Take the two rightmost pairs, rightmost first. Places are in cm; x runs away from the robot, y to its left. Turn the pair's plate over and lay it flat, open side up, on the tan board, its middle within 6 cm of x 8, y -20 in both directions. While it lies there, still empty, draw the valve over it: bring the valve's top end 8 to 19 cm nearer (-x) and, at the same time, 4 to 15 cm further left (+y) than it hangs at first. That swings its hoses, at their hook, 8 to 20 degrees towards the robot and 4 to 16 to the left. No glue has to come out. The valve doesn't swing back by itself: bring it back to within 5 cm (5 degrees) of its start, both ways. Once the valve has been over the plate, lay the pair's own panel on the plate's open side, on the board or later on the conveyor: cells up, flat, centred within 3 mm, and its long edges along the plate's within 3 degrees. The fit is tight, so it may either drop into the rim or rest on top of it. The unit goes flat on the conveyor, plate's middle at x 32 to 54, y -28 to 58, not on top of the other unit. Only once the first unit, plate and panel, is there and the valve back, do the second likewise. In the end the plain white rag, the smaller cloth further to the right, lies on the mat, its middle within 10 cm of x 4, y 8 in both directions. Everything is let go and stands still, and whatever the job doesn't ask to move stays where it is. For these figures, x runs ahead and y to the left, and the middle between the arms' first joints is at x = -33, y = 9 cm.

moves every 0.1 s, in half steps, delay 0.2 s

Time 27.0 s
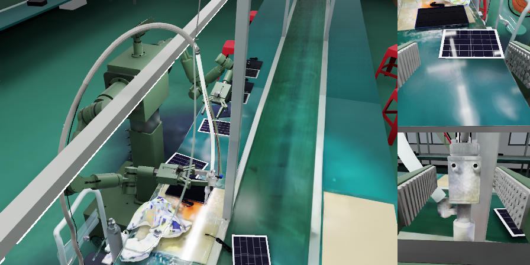C535 R511775552599500483483500401058e380749514 L514777679459549423412500547084e505782782

R467532553508506529487
R485546573509508541500
R501554585514510550500
R515560589518512557500
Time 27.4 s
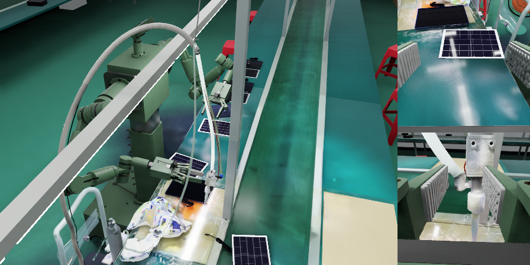C535 R504780560596517479478500402037e382754518 L514777679459549423412500547084e505782782

R512552582521508559500
R507548569523506560500e650560612
R501542549522506556500e623532599
R498540538521504552500
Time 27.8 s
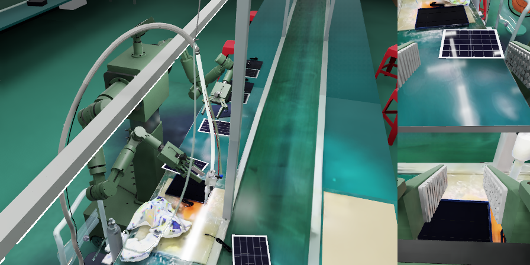C535 R504794574576560475469500405038e408773535 L514777679459549423412500547084e505782782

R499528525515502539500
R499518519510502528500
R500510508504502513500
hold
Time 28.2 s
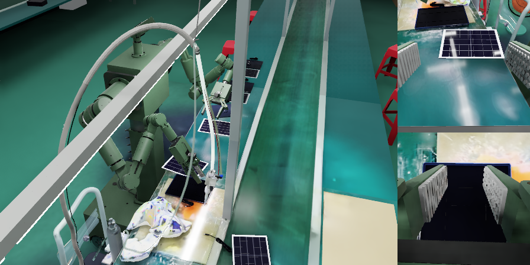C535 R503802581550585483466501406038e427776549 L514777679459549423412500547084e505782782

hold
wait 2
R509504495501500504500
R521510492502500506500
R545522481505500509500
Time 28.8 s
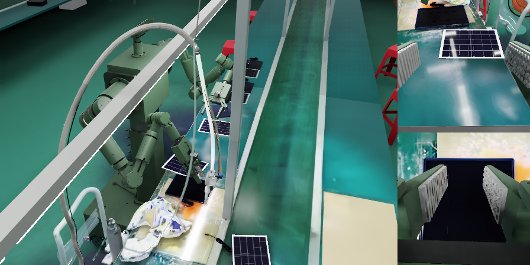C535 R504803582546587483466500406038e430775551 L514777679459549423412500547084e505782782

R565532472506500515500
R566536469505500517500
R561538473505500517500
R539542483505500509500
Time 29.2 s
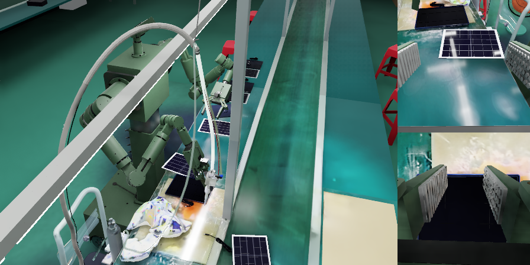C535 R512808578540591486466501406038e434773550 L514777679459549423412500547084e505782782

R518544491503500503500
R488536501
R468524511
R455512519
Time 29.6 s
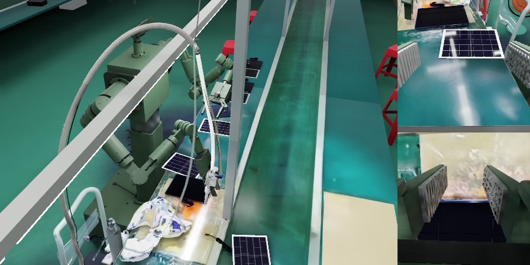C535 R521817575533594489466501406038e436771550 L514777679459549423412500547084e505782782

R446504521
R444502522
R444502522
R444502524
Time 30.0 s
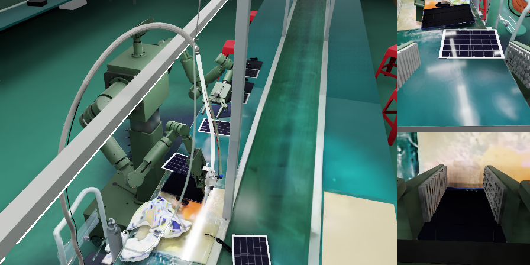C535 R511819579532594489466501406038e431775550 L514777679459549423412500547084e505782782

R444502524
R455500519
R464500514
R481500507
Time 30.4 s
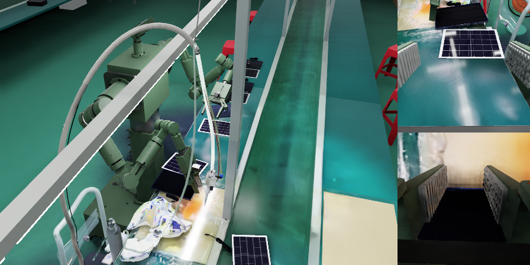C535 R500819583532594489466501406038e426778551 L514777679459549423412500547084e505782782

R494502502
hold
hold
hold
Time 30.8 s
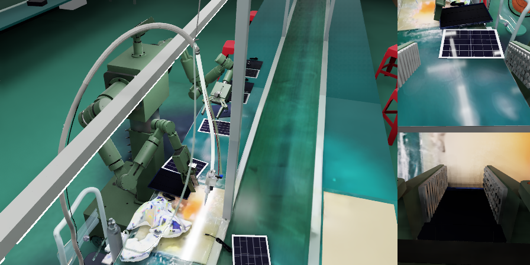C535 R496819585532594489466501406038e424779552 L514777679459549423412500547084e505782782

R502496499
R502490499
R508476500
R513464501
R534456511501500502500
R553454520502500506500
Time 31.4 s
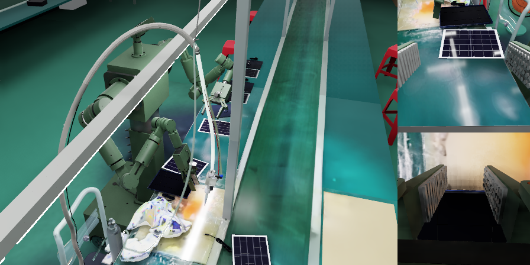C535 R497816584532594489466501406038e427778553 L514777679459549423412500547084e505782782

R572462536502500508532
R586474549503500510532
R568490564505504511523
R546502574505508511506
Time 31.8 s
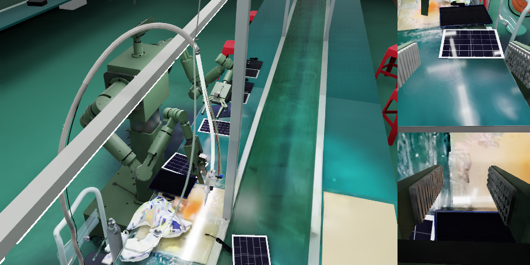C535 R509808590527596490465500406055e442771560 L514777679459549423412500547084e505782782

R515516591505510511500
R492526604505512511500
R484532598505512511500
R482530586505510511500
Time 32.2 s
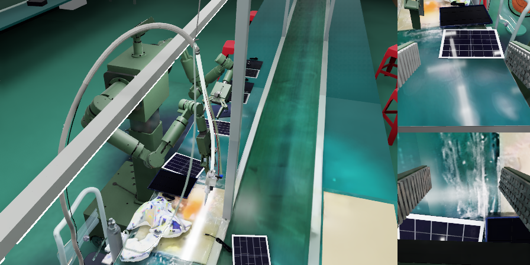C535 R516810607518598493459501409069e453765573 L514777679459549423412500547084e505782782

R487536558504506507500
R491542536501504504500
R494540516
R497534505
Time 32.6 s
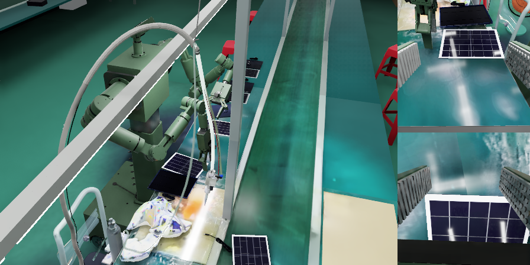C535 R513818623511599495453501412069e453765584 L514777679459549423412500547084e505782782

R498522499
R498512499
R500504500
hold
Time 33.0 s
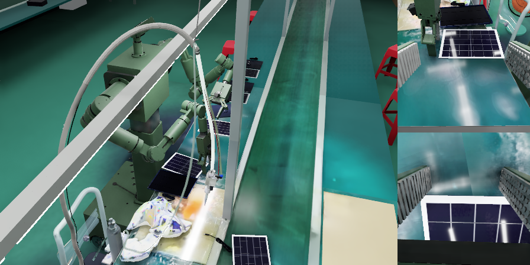C535 R513824624511599494452500412069e451767586 L514777679459549423412500547084e505782782

hold
hold
hold
R500502500
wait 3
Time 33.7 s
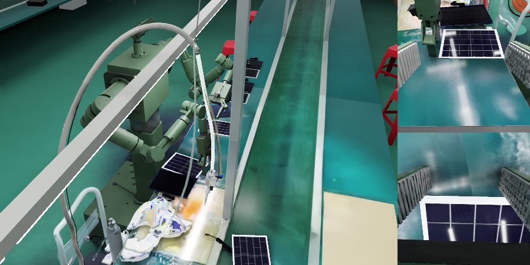C535 R513824624511599494453500412069e451767586 L514777679459549423412500547084e505782782

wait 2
R500498500
R499498502
R495500504
R489500505
R486500508
R485500513502498499500
R485500514502496499500
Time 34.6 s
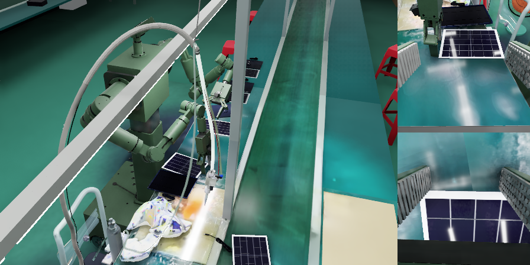C535 R511824625511599494453500412069e451768586 L514777679459549423412500547084e505782782

R481502522500490500500
R477502529500486500500
R476500532500484500500
R474500532500484500500
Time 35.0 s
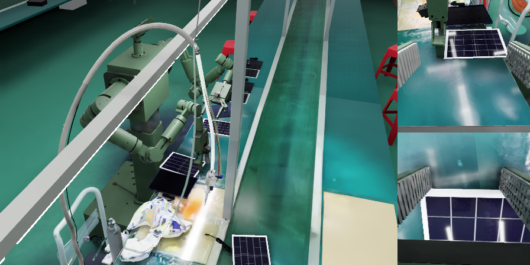C535 R508824629511599496457501410069e449769587 L514777679459549423412500547084e505782782

R475500528500486500500
R477500523501488502500
R487500514501492502500
R496500507
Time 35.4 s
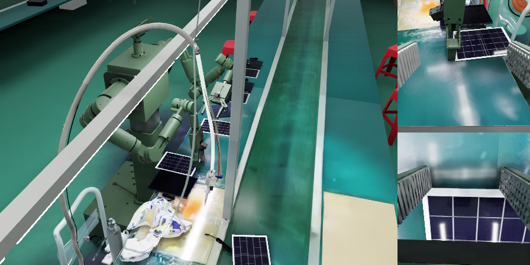C535 R502824635512599497467501405069e448771589 L514777679459549423412500547084e505782782

hold
hold
hold
hold
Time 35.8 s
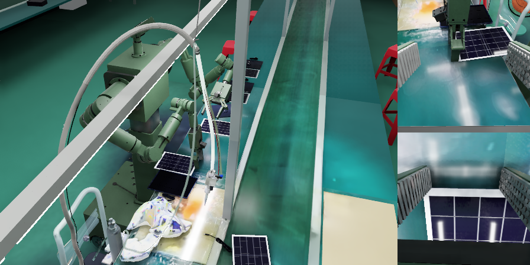C535 R501824636511599497470501405069e448771589 L514777679459549423412500547084e505782782

R500496500
R502490499
R505476496499500498467
R507464494501500496467
R505460482506506484475
R504458470509510473495
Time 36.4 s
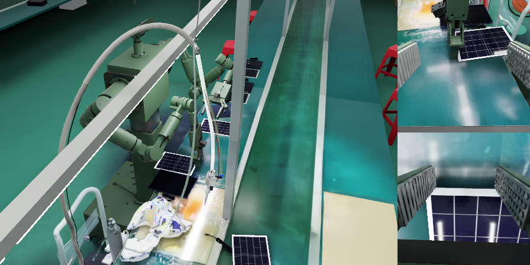C535 R502820636512599497470501405051e448771589 L514777679459549423412500547084e505782782

R498470455513514457506
R494480441518518445500
R492494463510510470500e434536427 Le500500500
R492504488e494498464 Le500500500
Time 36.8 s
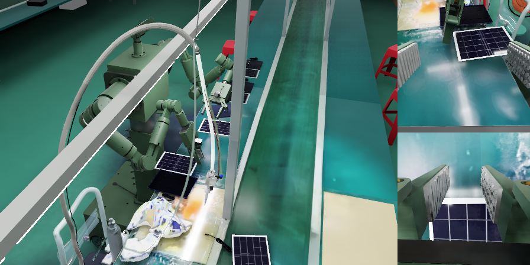C535 R503812628538592503464518408033e440777579 L514777679459549423412500547084e505782782

Re516486475 Le500500500
Re514486475 Le500500500
Re514484477 Le500500500
Re514484477 Le500500500
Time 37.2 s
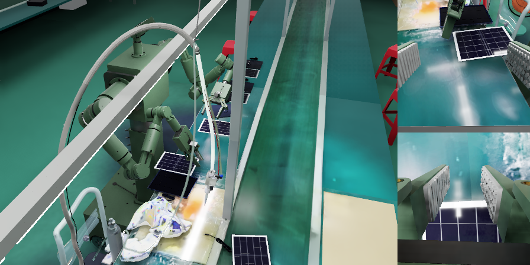C535 R502812625545589505463523410033e434779569 L514777679459549423412500547084e505782782

R498494471509510473500
R495488443518518445500
R478496436520518445500
R473498439520518447500
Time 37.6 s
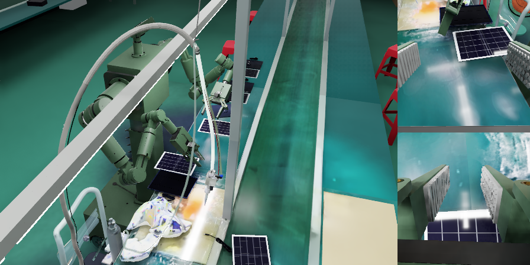C535 R503810621560580506463534413033e427779560 L514777679459549423412500547084e505782782

R452504463525520456500
R433512490528522465500
R415512522532522474500
R399512547536520482500
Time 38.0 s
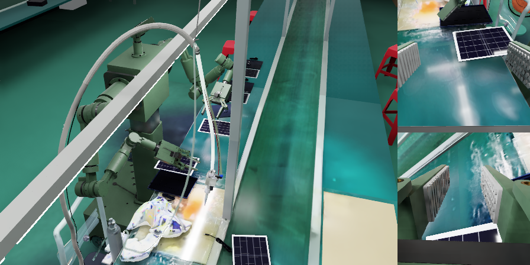C535 R497806611587548504470561427033e391781543 L514777679459549423412500547084e505782782

R395512556539520485500
R394512559542520486500
R394510561542522486500
R394510561539522485500
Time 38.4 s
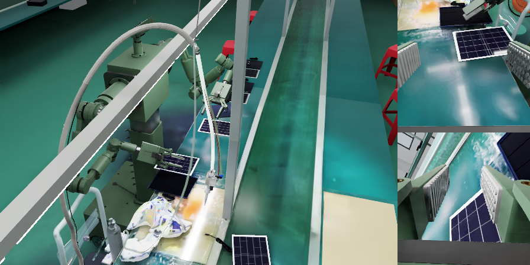C535 R477806619595532498471583451033e372782551 L514777679459549423412500547084e505782782

R394510561541520484500
R396510560541520484500
R411522552534516482500
R422534547528512482500
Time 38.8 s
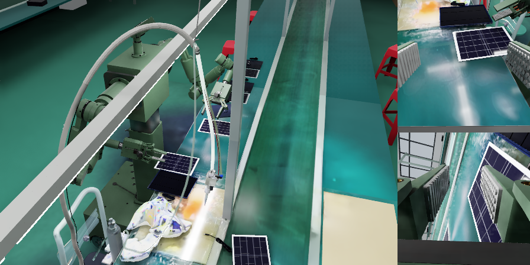C535 R454806630597520487478596483033e363785567 L514777679459549423412500547084e505782782

R445556532517506481500
R467572522509502481500
R484570509504500484500
R495560504501498487500
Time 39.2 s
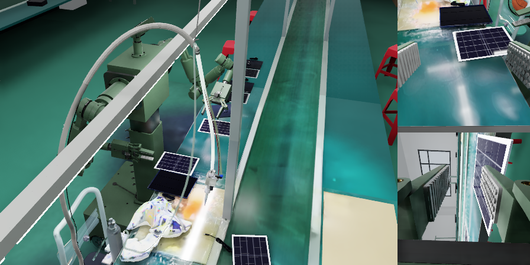C535 R439813638598508480492600500033e360786584 L514777679459549423412500547084e505782782

R502540499500498492500
R503524497
R505516495
R505512495
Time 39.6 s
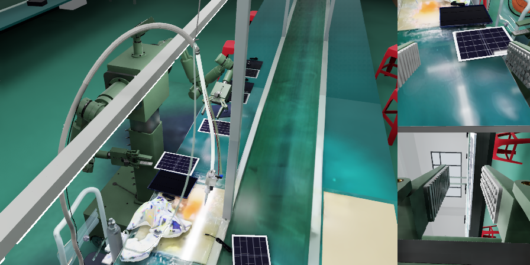C535 R437821639598499480500600499033e363786593 L514777679459549423412500547084e505782782

R505512495
R507512494
R507512496
R505512496
R503508497
R503504497
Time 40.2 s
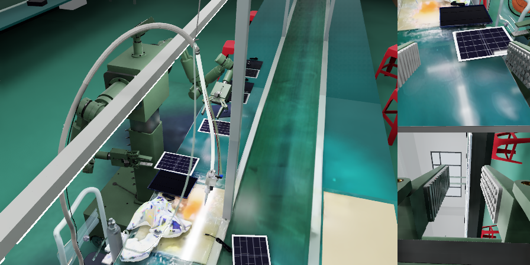C535 R437822639598500480500600500033e363786593 L514777679459549423412500547084e505782782

hold
hold
hold
R506502498 L494500487501502498500
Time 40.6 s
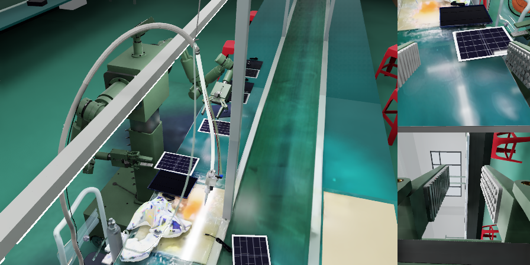C535 R437823639598500480500600500033e363787592 L514777679459549423412500547084e505782782

R510500499 L489500474
R522500496 L474498445507500496500
R532500495 L460496422511500495500
R534500495500502500500 L450494402512502492500
R536500494500504500500 L444494389514504490500
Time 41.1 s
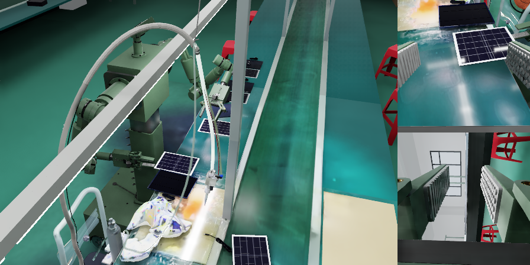C535 R441823639598500481500600501033e365787591 L510777670460553425412500547084e507781775

R530500496 L441494384514504490500
R520498497 L442494383514502492500e504462381
R510498497499502498466 L441492384514502492500e497454378
R504500499498500499466 L441492386514502490500
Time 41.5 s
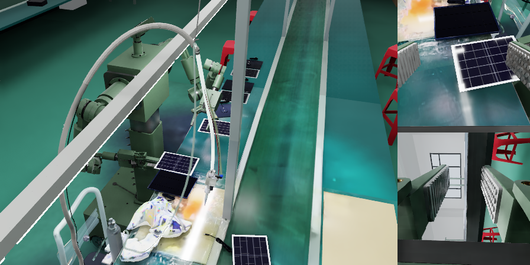C535 R447823638598500479500600501033e368789591 L499777647463563432412500548084e511775754

R502500501500500500477 L444494387514504490500
L444492387514504492500
L451492408512502492500
L461494428509502493500
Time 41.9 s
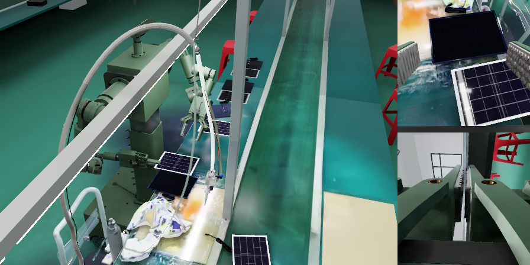C535 R448823637598499478501600500002e369789591 L487776622466573440413500549084e510763730

L477496456505500496500
L490498480
L496500493
hold
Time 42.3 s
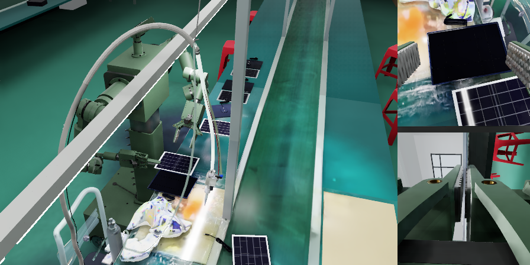C535 R448823637598499478501600500002e369789591 L480776609468577445413500550084e506753717

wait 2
R500490500
R500480500
R499460496
R498442494
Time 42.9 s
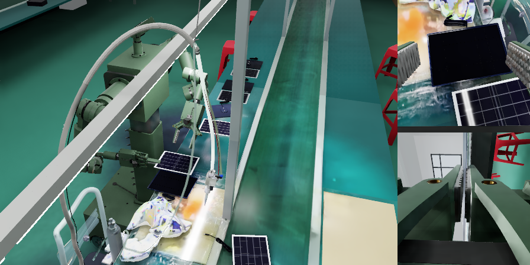C535 R448822637598499478501600501002e369789591 L480776609469577445413500550084e506753717

R499446473501500504498
R498454455502500506498
R497472428502502508498
R496490410503504510498
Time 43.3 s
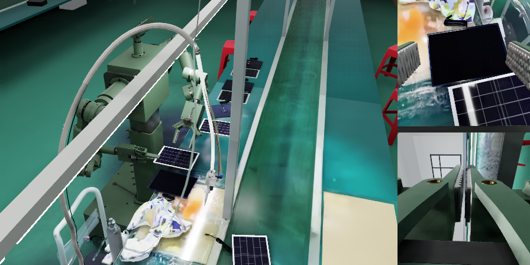C535 R448811634598501478499600501002e368788581 L480776609469577445413500550084e506753717

R495498400503502512498
R496500397503502512498
R495500402503504510498
R495500408503502510498
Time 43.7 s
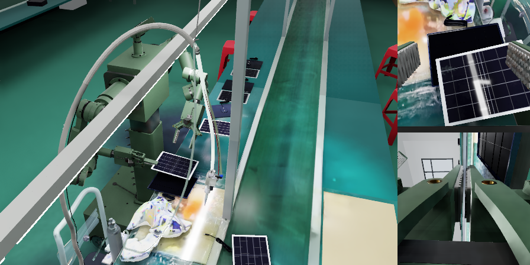C535 R447808615597509476492600504002e365785563 L480776609469577445413500550084e506753717

R497500430500502508498
R498500449500502506498
R499500475
R500500494
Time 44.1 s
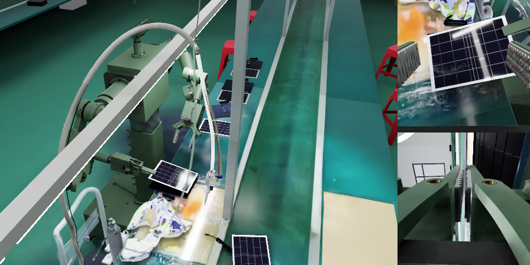C535 R446808598595516475485599506002e363778548 L480776609469577445413500550084e506753717

hold
hold
R498504499
R496506499
R498510499
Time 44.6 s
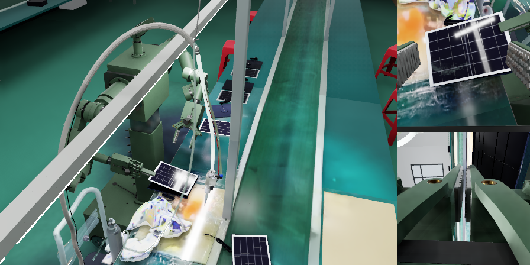C535 R446808596595517475484599506002e363776546 L480776609469577445413500550084e506753717

R498512499
R499512498
R500512500
R500506500
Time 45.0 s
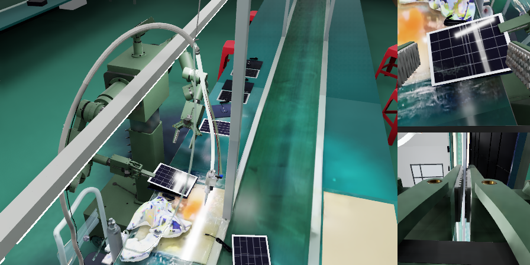C535 R446810595595517475484599506002e363777546 L480776609469577445413500550084e506753717

hold
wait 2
R500502500501498504518
R500504500505498509518
R502506499507500519516
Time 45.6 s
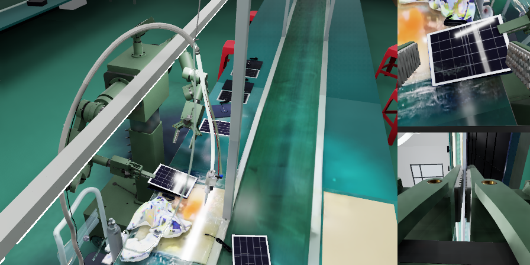C535 R446811595595517475484598506003e363776545 L480776609469577445413500550084e506753717

R502508499510500528500
R502506499509500526500
R499506498508500523500
R498504501504500513500
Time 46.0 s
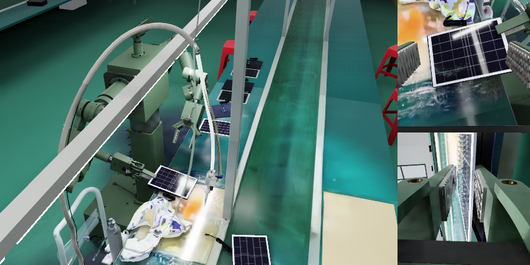C535 R446813595592533477469594512018e362774543 L480776609469577445413500550084e506753717

R498500501502500506500
R487500506
R475500509
R470502512
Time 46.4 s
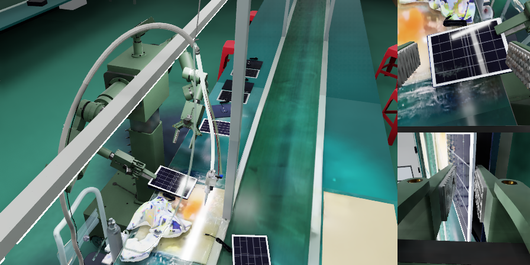C535 R445813595588541477462591515018e361773542 L480776609469577445413500550084e506753717

R470502512
R475504515499500496517
R480506516495502491517
R488514524489504476513
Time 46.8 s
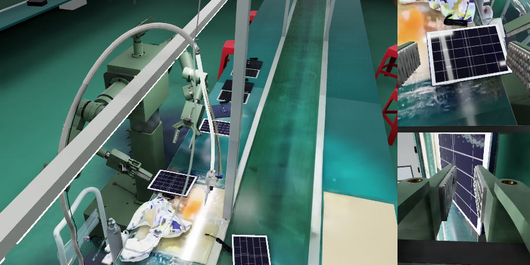C535 R440813597589540477462592514020e359774545 L480776609469577445413500550084e506753717

R497520532485508463500
R501522533484508459500
R501522535483508461500
R501514525489504474500
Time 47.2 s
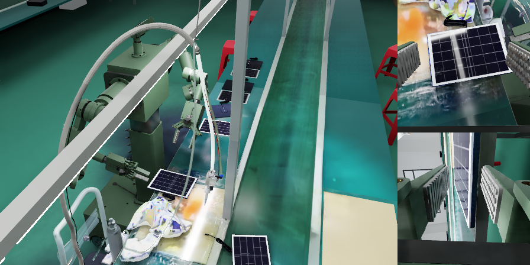C535 R437817602594518470483598507034e361781557 L480776609469577445413500550084e506753717

R502508516494502487500
R500504506
hold
hold
